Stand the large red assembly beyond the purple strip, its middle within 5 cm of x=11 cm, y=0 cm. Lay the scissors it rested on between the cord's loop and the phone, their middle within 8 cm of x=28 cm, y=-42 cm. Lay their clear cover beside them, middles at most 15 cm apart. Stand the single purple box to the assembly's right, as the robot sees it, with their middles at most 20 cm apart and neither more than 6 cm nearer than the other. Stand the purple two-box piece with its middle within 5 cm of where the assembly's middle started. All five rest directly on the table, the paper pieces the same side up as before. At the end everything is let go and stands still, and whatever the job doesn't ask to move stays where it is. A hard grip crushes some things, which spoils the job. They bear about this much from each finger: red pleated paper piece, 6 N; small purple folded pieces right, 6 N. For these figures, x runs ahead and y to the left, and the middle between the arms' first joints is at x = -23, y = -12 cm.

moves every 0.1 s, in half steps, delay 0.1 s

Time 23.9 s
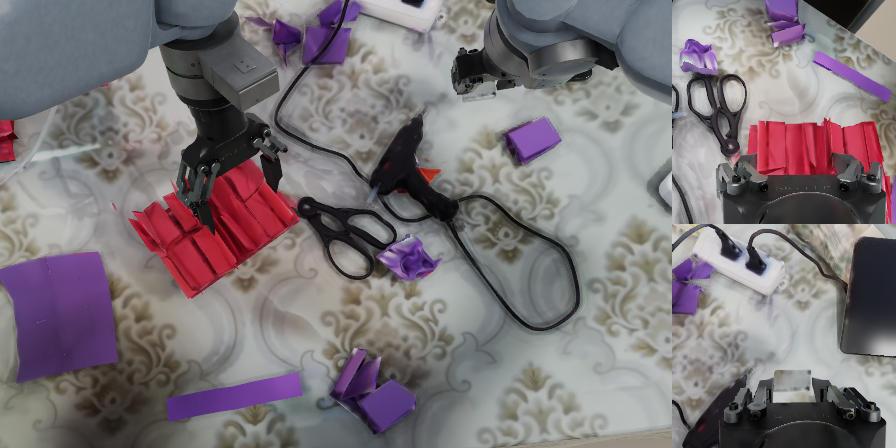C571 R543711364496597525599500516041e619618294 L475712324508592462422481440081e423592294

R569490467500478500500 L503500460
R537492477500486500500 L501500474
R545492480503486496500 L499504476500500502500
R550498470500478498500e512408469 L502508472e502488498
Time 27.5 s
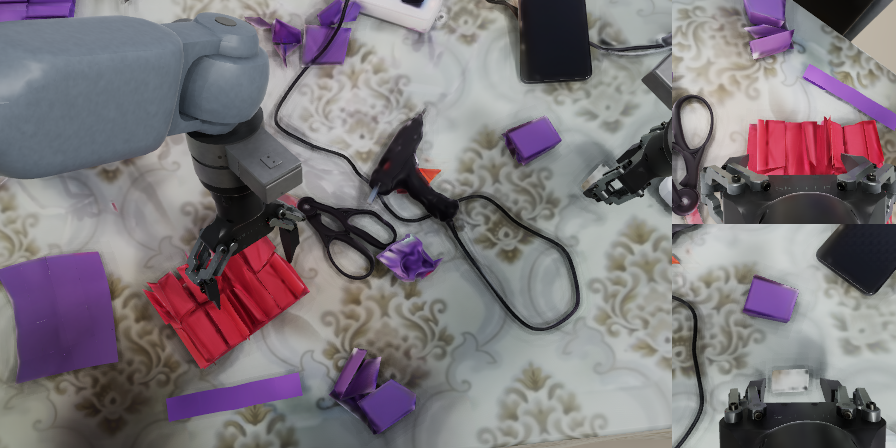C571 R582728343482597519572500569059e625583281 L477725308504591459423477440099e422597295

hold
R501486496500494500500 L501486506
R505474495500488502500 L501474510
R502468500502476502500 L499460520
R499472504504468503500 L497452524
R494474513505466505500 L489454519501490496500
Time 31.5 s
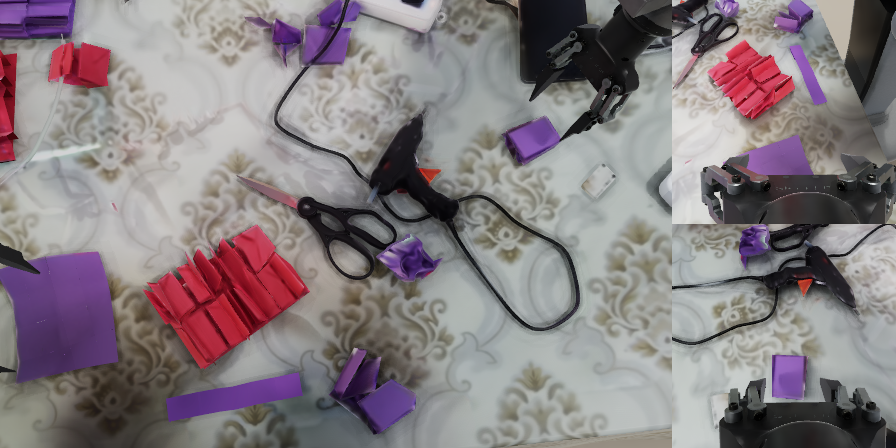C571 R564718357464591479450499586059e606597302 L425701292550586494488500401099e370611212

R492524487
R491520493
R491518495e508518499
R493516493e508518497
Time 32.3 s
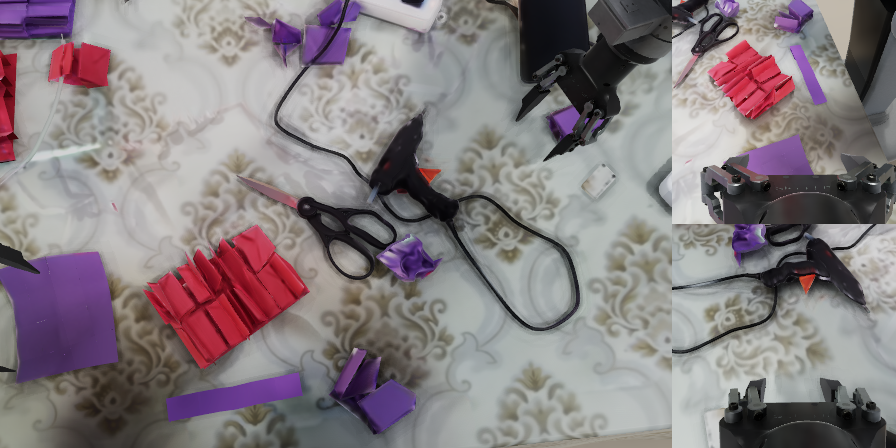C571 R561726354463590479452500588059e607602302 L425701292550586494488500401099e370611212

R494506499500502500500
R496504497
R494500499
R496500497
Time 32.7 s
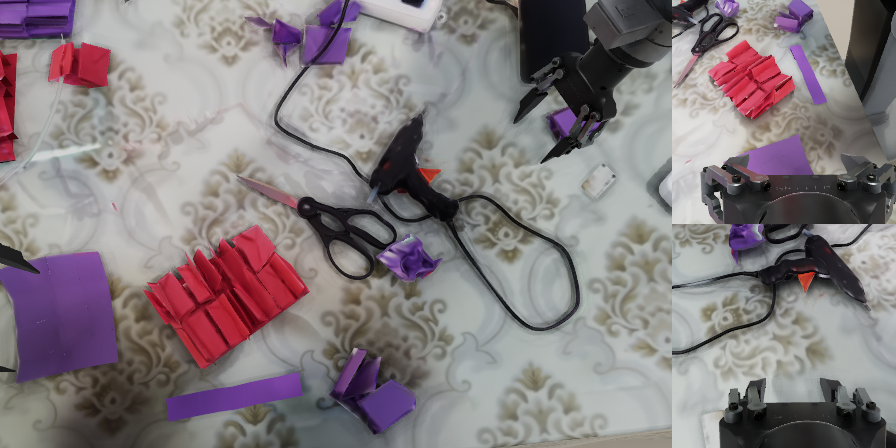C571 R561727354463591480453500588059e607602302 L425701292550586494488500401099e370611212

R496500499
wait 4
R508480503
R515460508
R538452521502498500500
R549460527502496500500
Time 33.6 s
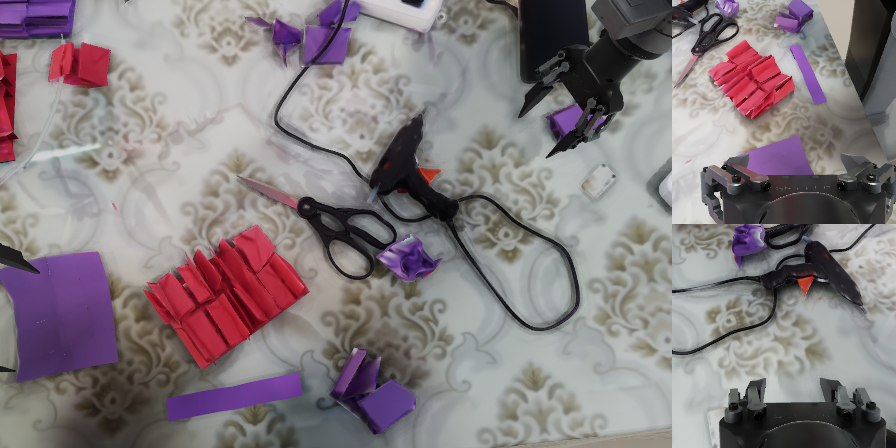C571 R562722355463590479452501588059e608601301 L425701292550586494488500401099e370611212

R545474526
R539484523502498500500e513520494
R536492519e513526496
R536498517
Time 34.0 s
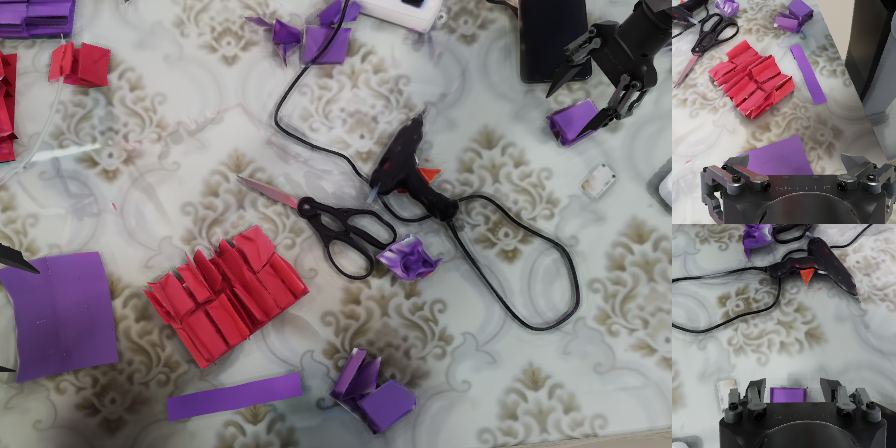C571 R570717359463590479450500586059e610601300 L425701292550586494488500401099e370611212

R528498514500498498500
R525496511
R517496510
R515498508
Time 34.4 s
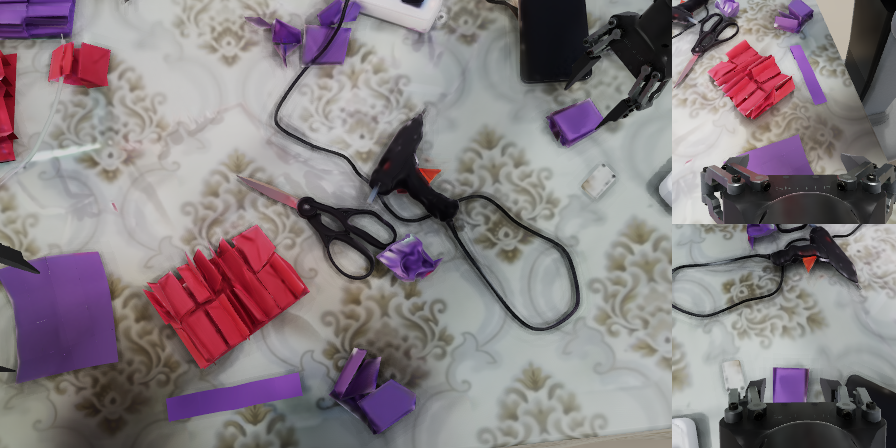C571 R576717361464591478449500586059e610604300 L425701292550586494488500401099e370611212

R513498508e506516499
R511498506e506518499
R515498506
R516500504
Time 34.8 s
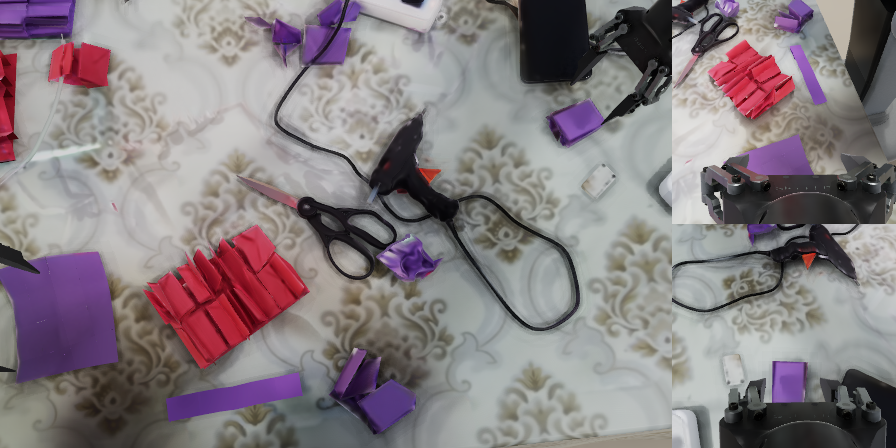C571 R577717362464591478449500586059e611606300 L425701292550586494488500401099e370611212

R510500503
R504500501
hold
hold
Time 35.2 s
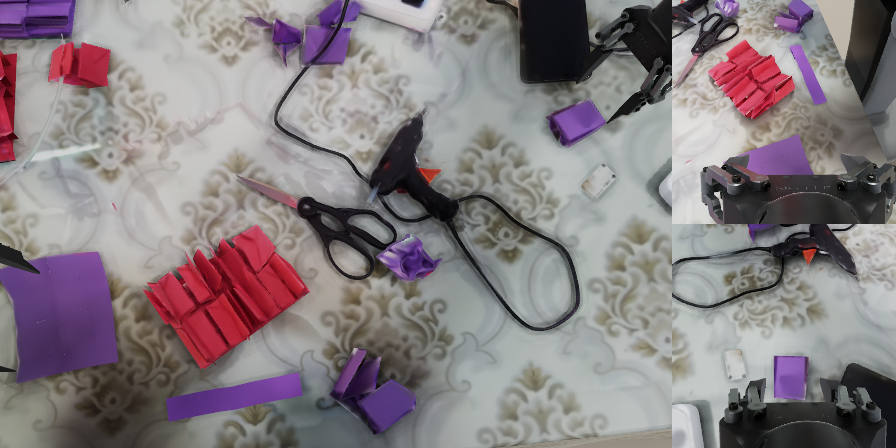C571 R579717363464591478449500586059e611607300 L425701292550586494488500401099e370611212

R495516495500502500500
R489528491500506500500
R490530485498506500500
R494526487
R495522491
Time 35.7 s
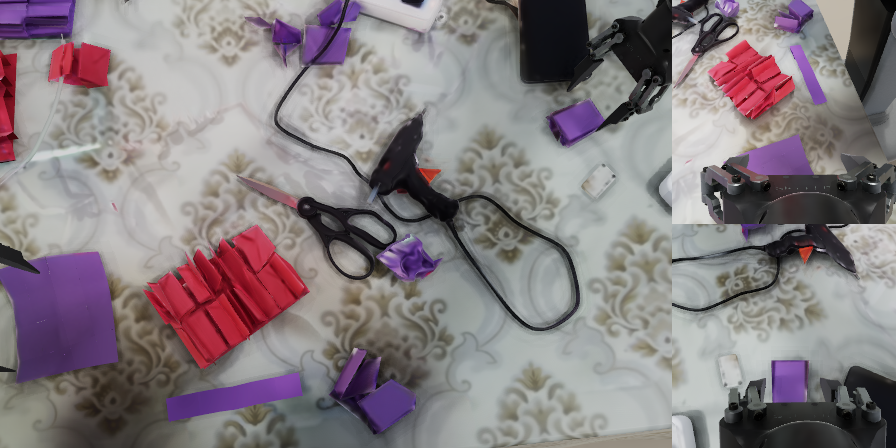C571 R576721362463590480452500588059e611608300 L425701292550586494488500401099e370611212

R495520491
R495516493e506514497
R497516496e507516495
R495514495
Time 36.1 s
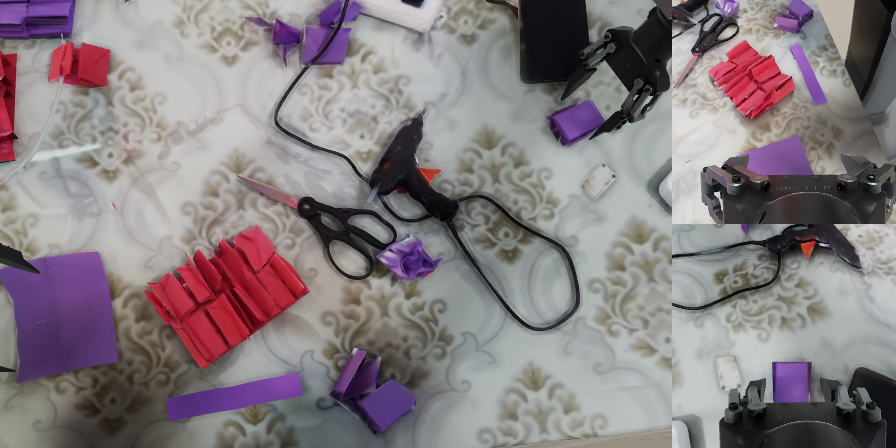C571 R575724361463591479452500587059e611610300 L425701292550586494488500401099e370611212

R499512496
R498512498
R498508498
R498504498
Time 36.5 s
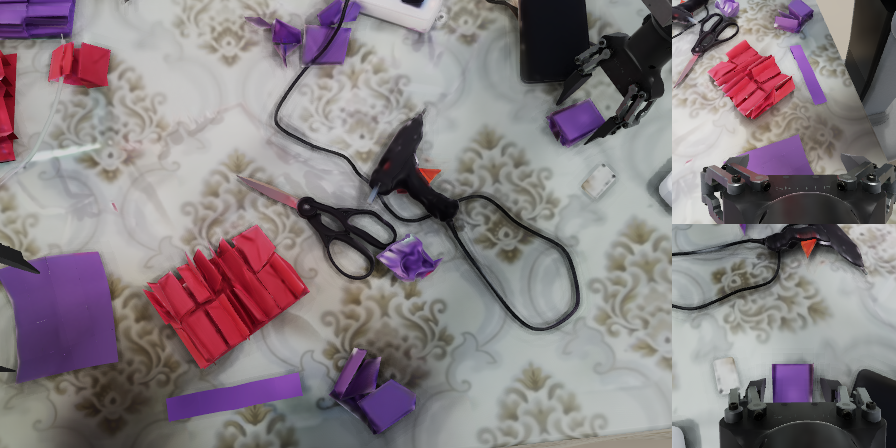C571 R575726360463590479452500588059e612611300 L425701292550586494488500401099e370611212

hold
hold
hold
R500500500500502500477
R500500500500502500477
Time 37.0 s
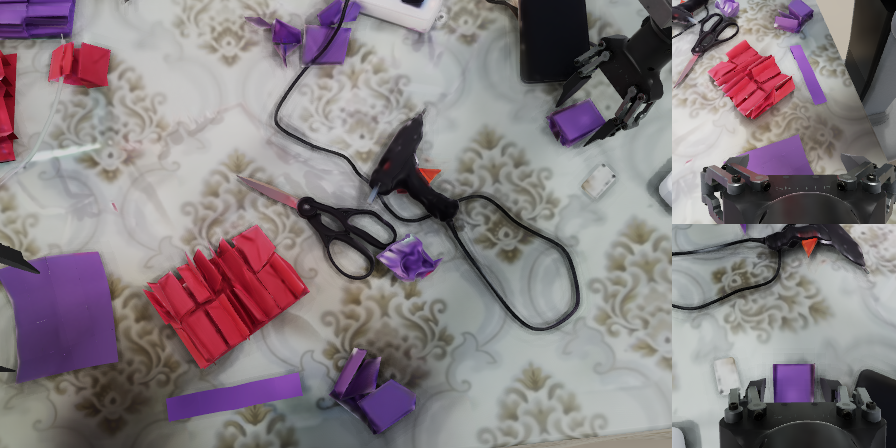C571 R575727360463591479452500588056e612611300 L425701292550586494488500401099e370611212

R500500500500500500483
hold
hold
hold
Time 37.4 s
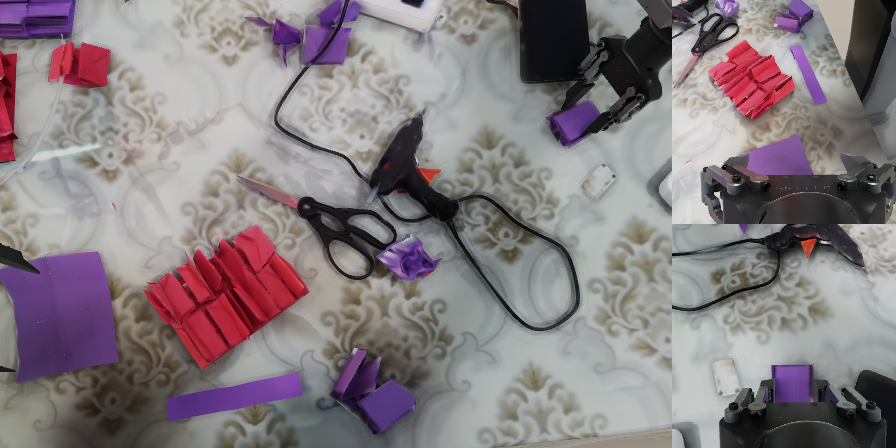C571 R574727360463591479452500588038e612611300 L425701292550586494488500401099e370611212

hold
R502480500
R502460500
R500444502
R496440499
R496462499
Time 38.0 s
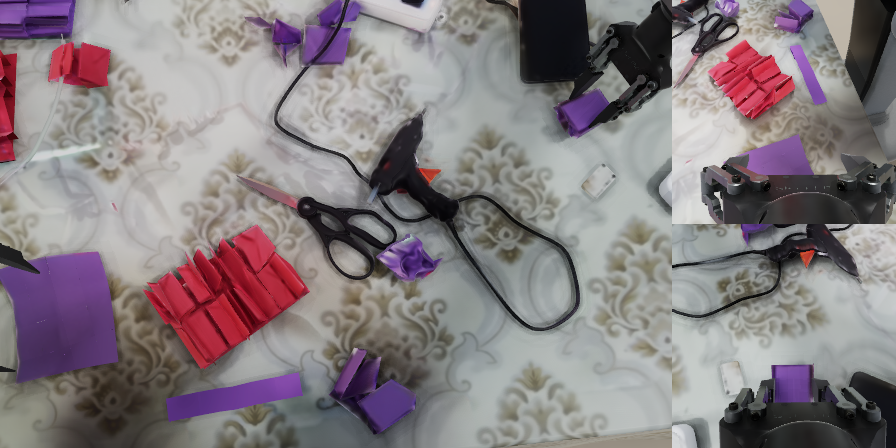C571 R575719360463591479452501588038e614608298 L425701292550586494488500401099e370611212

R496486499e509500493
R499502496e507506495
R499502496
hold
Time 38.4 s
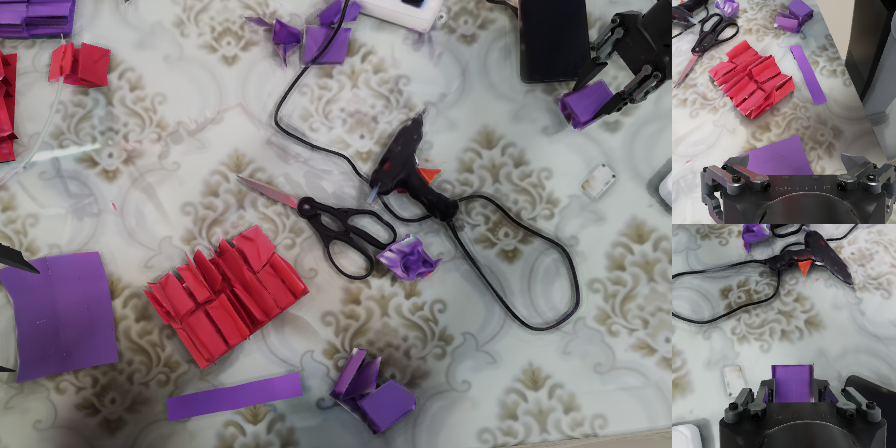C571 R575715360463591480452500588038e615606297 L425701292550586494488500401099e370611212

hold
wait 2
R485486490500504500500
R473470478500506500500
R456462466500506500500
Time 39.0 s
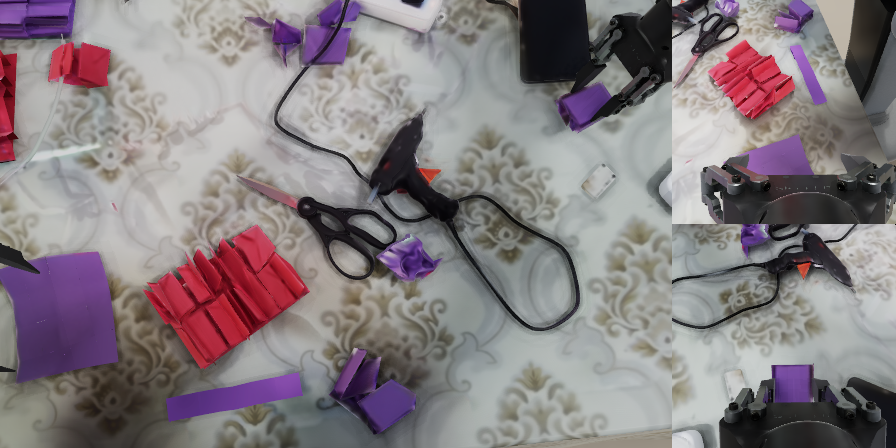C571 R573714359463591480454500589038e617604295 L425701292550586494488500401099e370611212

R449466457500508500500
R444468450500506502500
R464480467
R462486467500504500500
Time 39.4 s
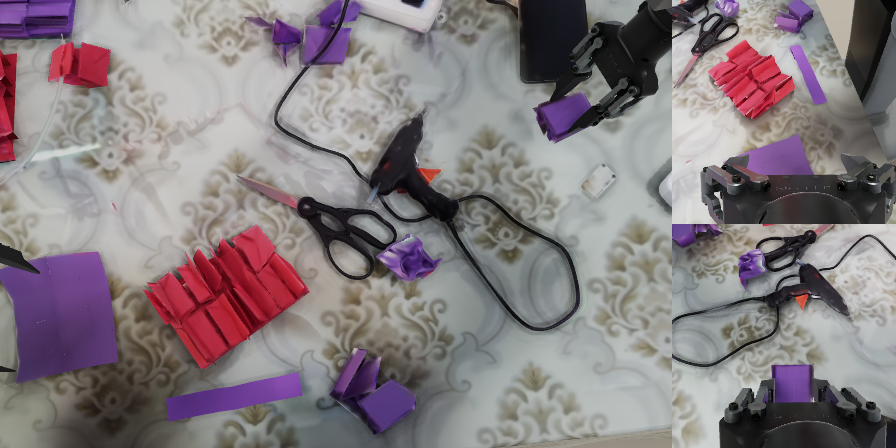C571 R564707352461591483460500591038e622599290 L425701292550586494488500401099e370611212

R455486462500508500500
R442480450500506500500
R460488465
R458490464500504502500e516508486
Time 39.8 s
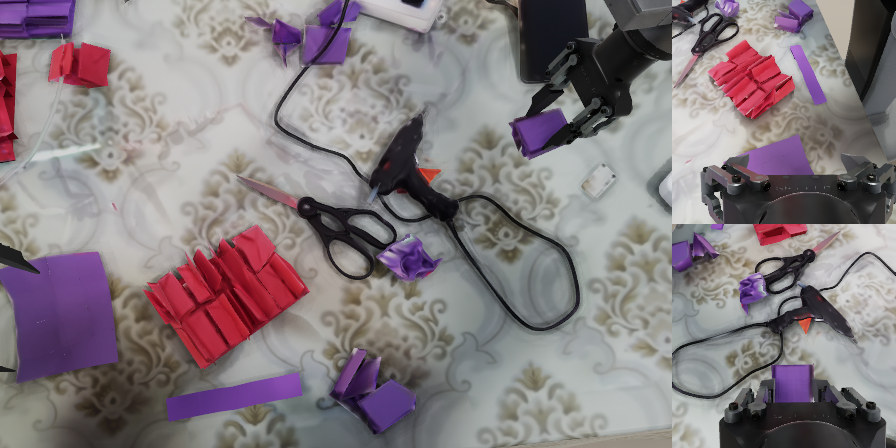C571 R556704345461591485464500593038e625596286 L425701292550586494488500401099e370611212

R453492460500508502500e518512482
R438490447500506502500
R458492464
R458492466500504502500
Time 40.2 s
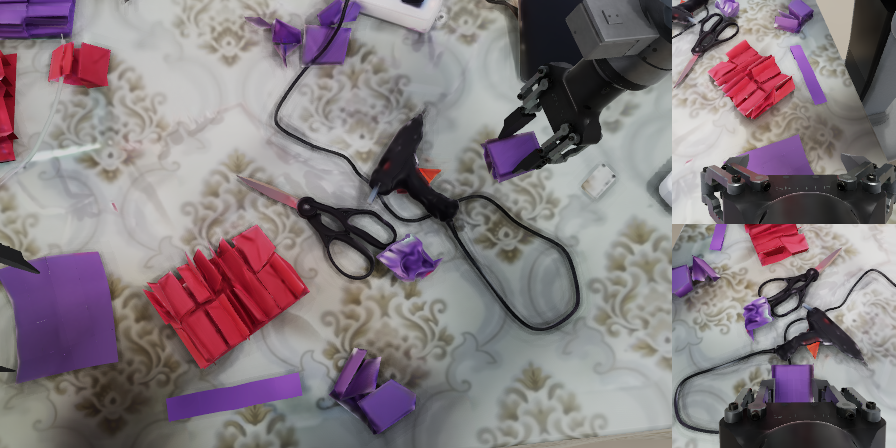C571 R547703338460591487469500595038e627597283 L425701292550586494488500401099e370611212

R450496463500508500500
R438494447498506500500
R458494464e504512497
R458498464500504502500e506516497
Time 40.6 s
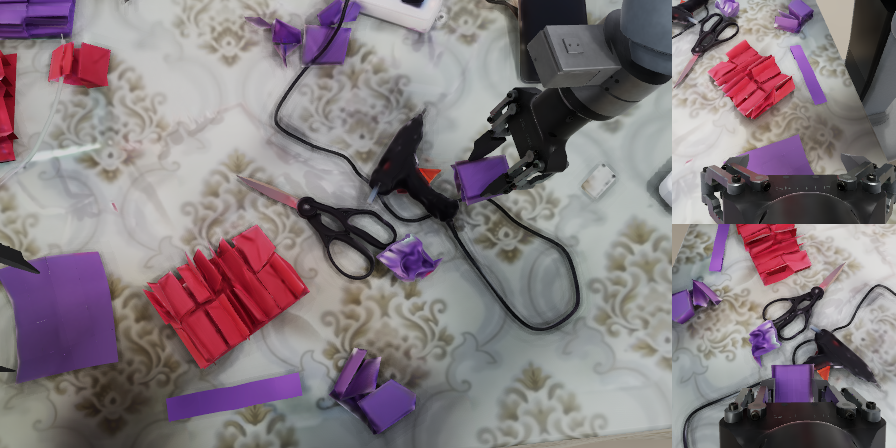C571 R538702331460591489474500597038e628596283 L425701292550586494488500401099e370611212

R451504459500508502500
R439504444500506502500
R459502462
R459506460498504500500
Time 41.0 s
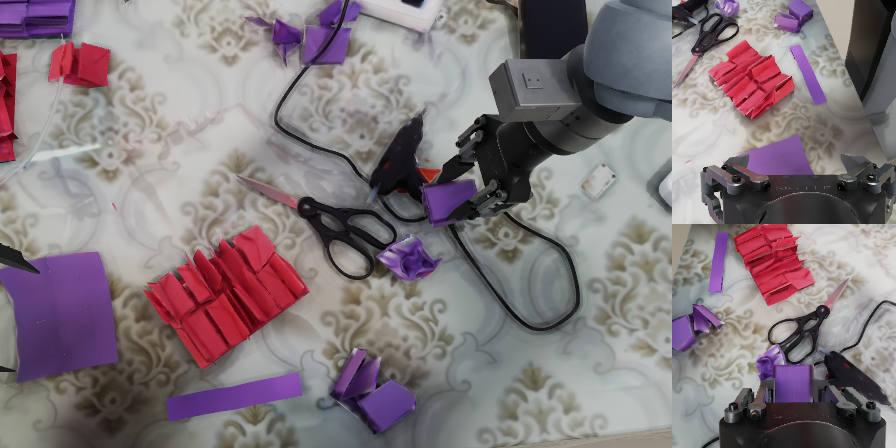C571 R529702323458591492480500598038e628599283 L425701292550586494488500401099e370611212

R451510461500508500500
R439512446498506500500
R461508461
R460512465500502500500
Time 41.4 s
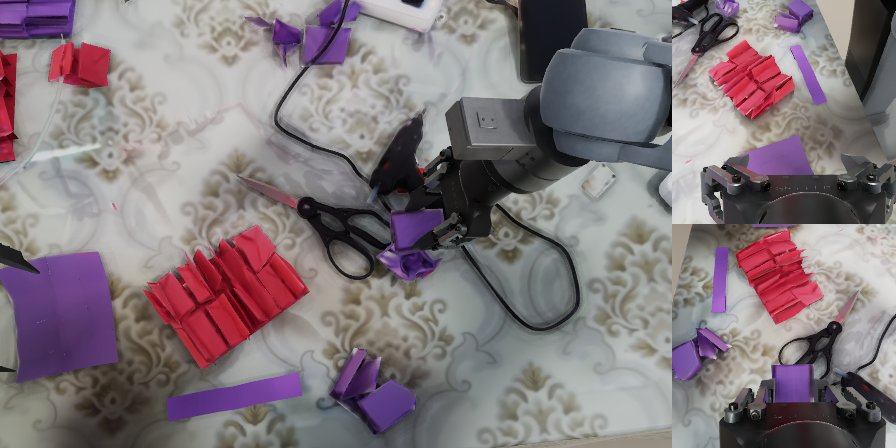C571 R520704316458591494485500599038e626600286 L425701292550586494488500401099e370611212

R452520463500508500500
R443526444498506502500e465502536
R465518463e470484526
R472528468500502500500
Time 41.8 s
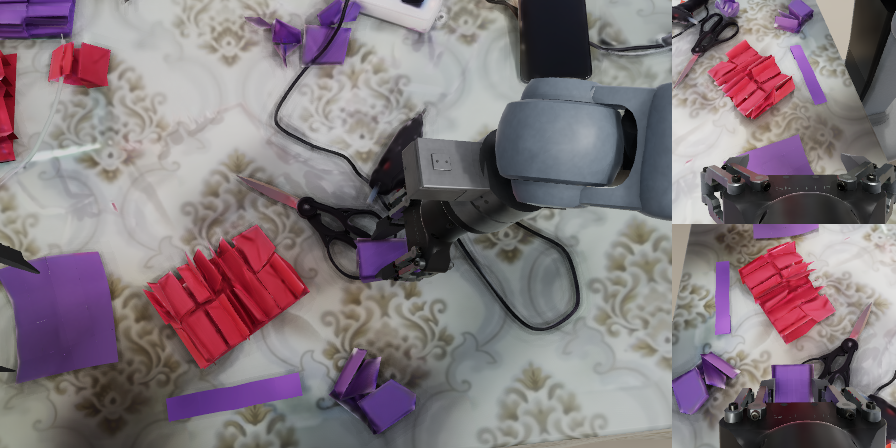C571 R511708309458590496490500600038e622602291 L425701292550586494488500401099e370611212

R465540473500508500500
R461546457496506499500e457516539
R472530470e460494531
R488530484500502498500
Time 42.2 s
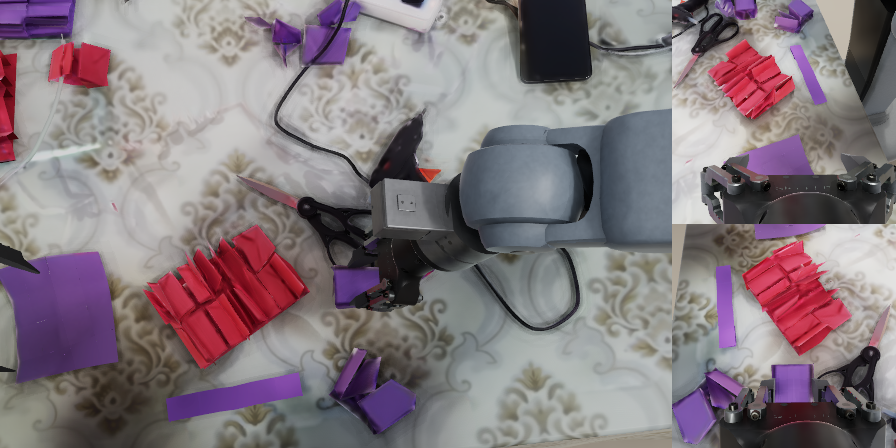C571 R504715304457590497495500600038e616603296 L425701292550586494488500401099e370611212

R495534495
R495536491e473496519
R496528497500502500500e469484518
R500522502
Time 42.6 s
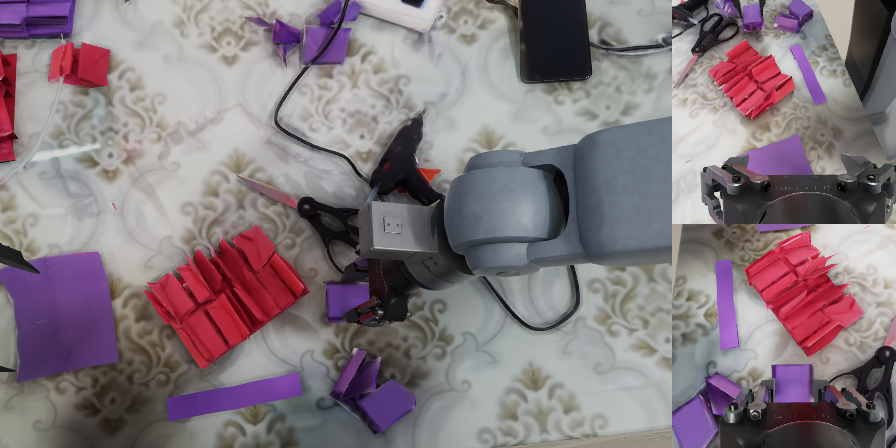C571 R503721302458591498496500600038e611603300 L425701292550586494488500401099e370611212

R500518500
R498516500e478486511
R498514500500502500500e472480514
R500514502
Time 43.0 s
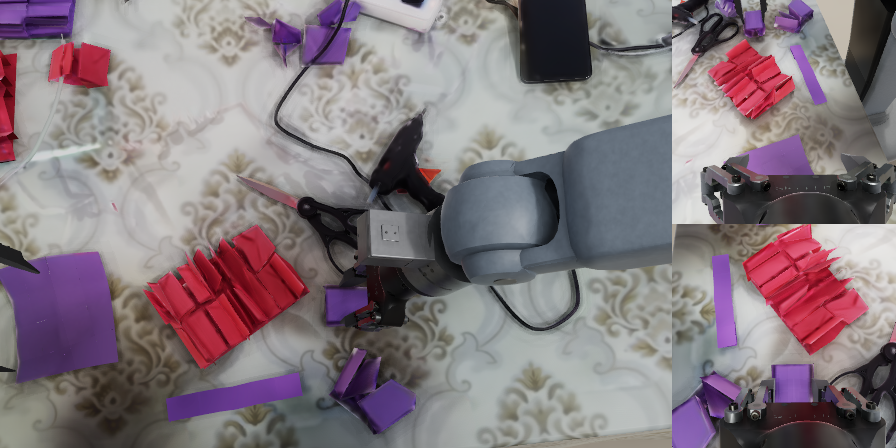C571 R503724302458591499497500600038e607602302 L425701292550586494488500401099e370611212

R498514500
R498512500
R498506500e485488506
Re487486506
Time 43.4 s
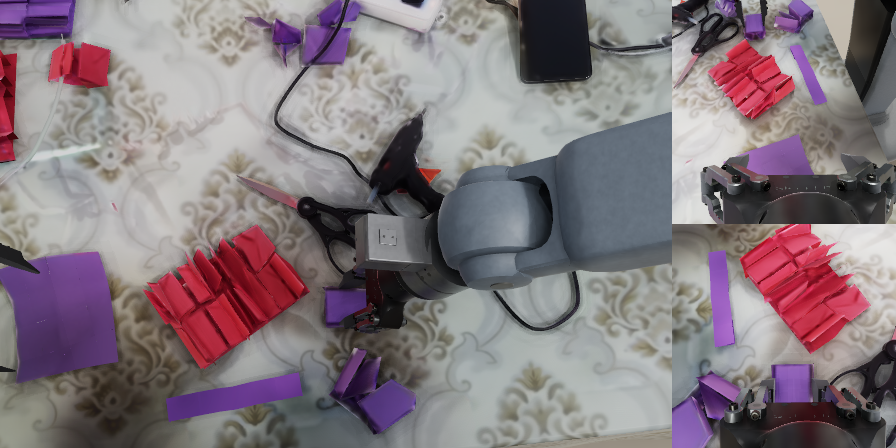C571 R502726302458591499498500600038e605601303 L425701292550586494488500401099e370611212

hold
hold
hold
R500502502500500500518
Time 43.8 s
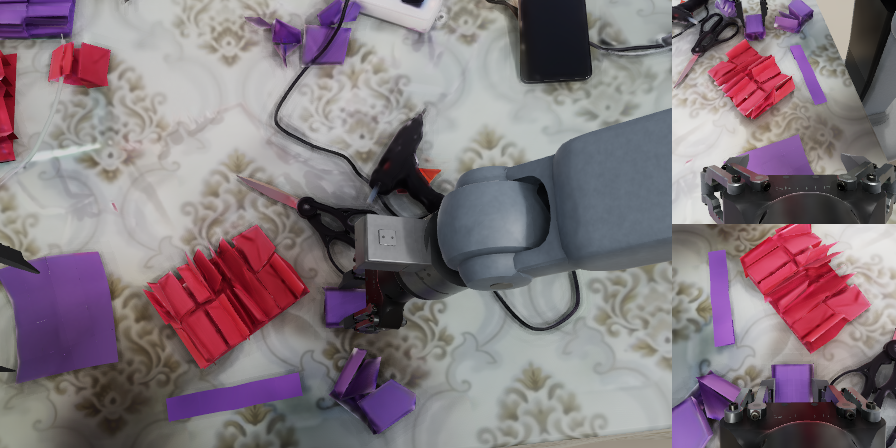C571 R502726302458591499498500600038e603599304 L425701292550586494488500401099e370611212

R500502500500500500518
R500502500500500500513
hold
hold
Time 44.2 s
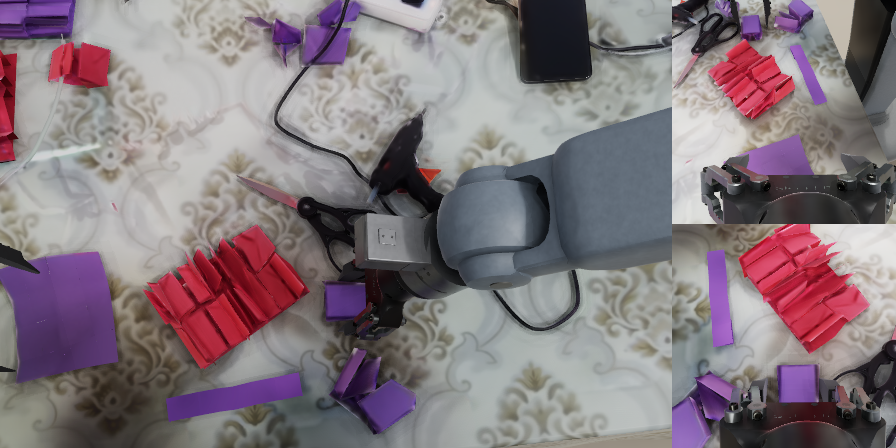C571 R502726302458591499498500600055e603599304 L425701292550586494488500401099e370611212

hold
hold
R510478499
R520456499500496500500
R532452484500480500500
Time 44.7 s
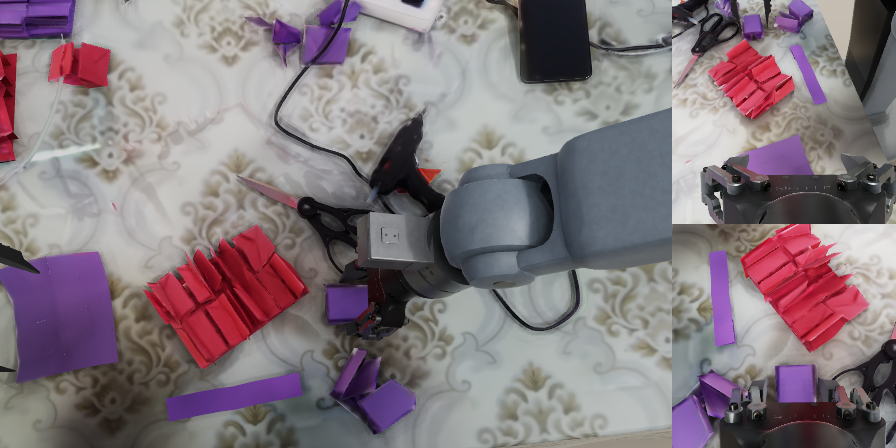C571 R504724302458591499497500600055e604597303 L425701292550586494488500401099e370611212

R539460467500468500500
R542474453500464500500
R541482447500462500500
R527492463500478500500
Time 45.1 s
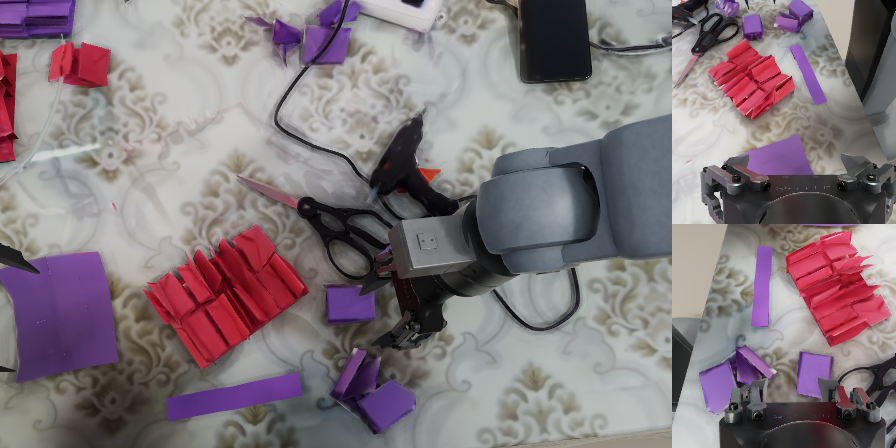C571 R511717295459591489474500597055e609589298 L425701292550586494488500401099e370611212

R522494471500482500500
R523496463500476502500
R525496463500476500500
R515498478500488500500
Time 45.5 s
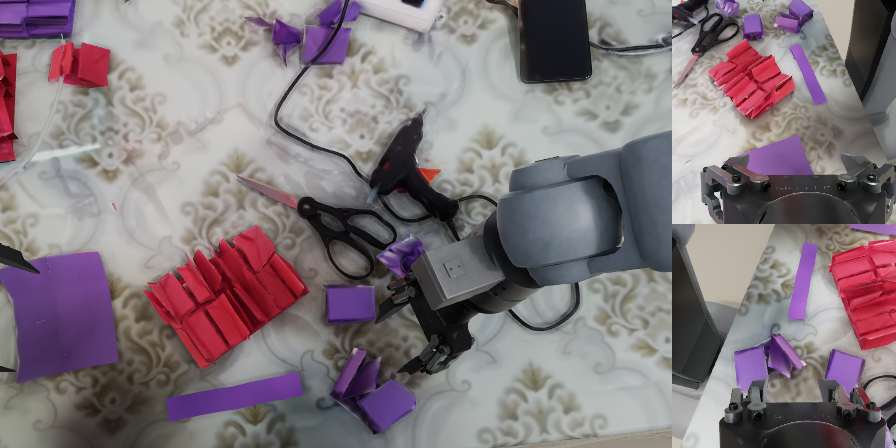C571 R516717288461591482459500591055e611586295 L425701292550586494488500401099e370611212

R510496483500490500500
R515498482500488500500
R515498482500488500500
R510498483500490500500
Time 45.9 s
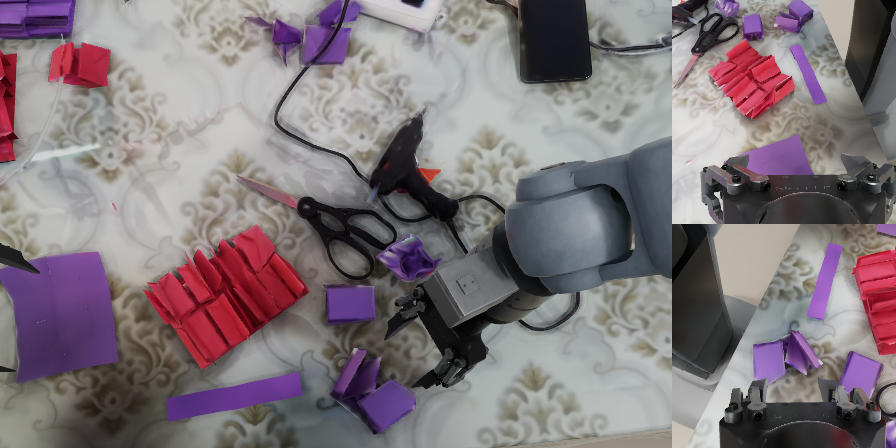C571 R519717284463591479451500587055e611585295 L425701292550586494488500401099e370611212

R508498487500492500500
R508498487500492500500e511504493
R508498489500492500500e511504493
R506498489500494502500
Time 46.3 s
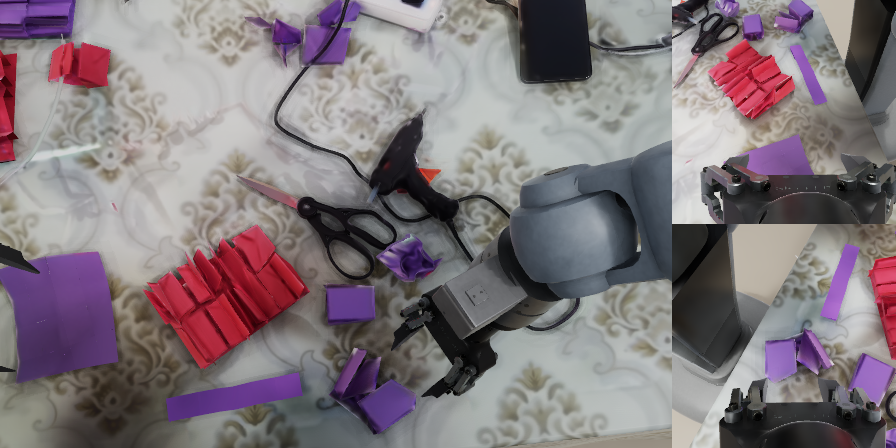C571 R521717281465591477446500584055e611584294 L425701292550586494488500401099e370611212

R505498491500494502500
R505498493
hold
hold
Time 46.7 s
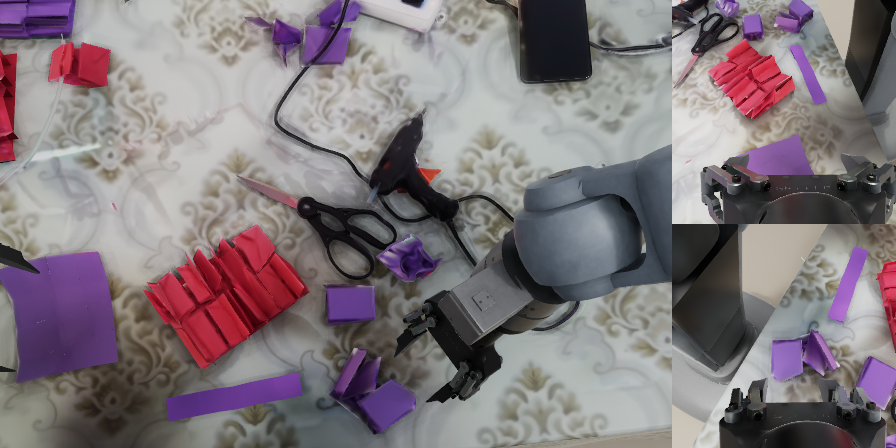C571 R522716280465590476443500582055e612585294 L425701292550586494488500401099e370611212

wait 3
R493516493500504500500
R488528486
R488526480498504500500
R489522489
R491520493
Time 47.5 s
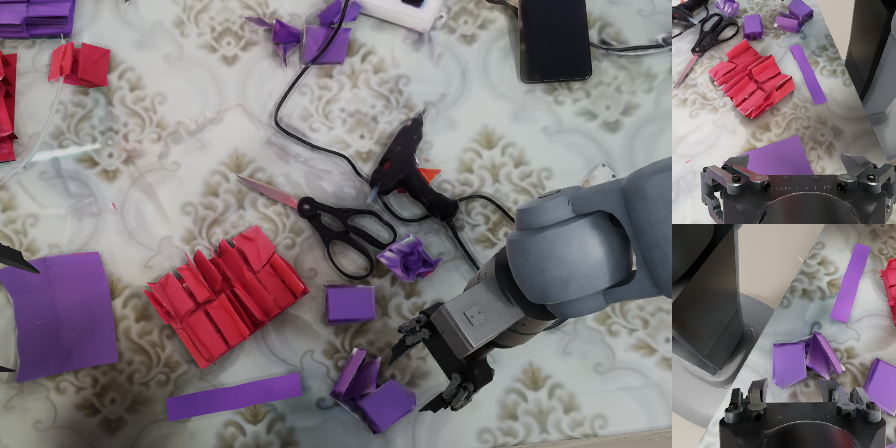C571 R520721278464590477445500584055e611588296 L425701292550586494488500401099e370611212

R492520497
R494516501
R494514499
R494512501
